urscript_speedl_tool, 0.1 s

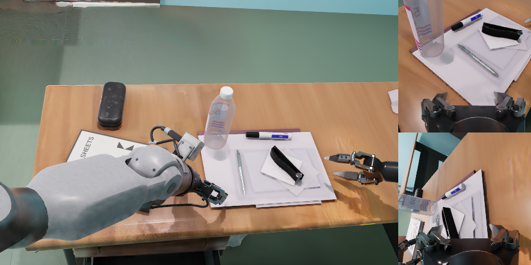R 439 816 608, -77 50 39, 57 81 9, 88. L 136 844 544, 49 76 43, 75 -11 -66, 87. Camera 872, 10 76 64, 99 -12 0

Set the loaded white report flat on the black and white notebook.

speedl(in_tool([-0.005, 0.009, 0.007, 0.00, 0.05, 0.05]), a=5) # right
rq_move(0) # right
speedl(in_tool([-0.011, -0.002, 0.019, 0.00, 0.00, 0.00]), a=5) # left
rq_move(0) # left
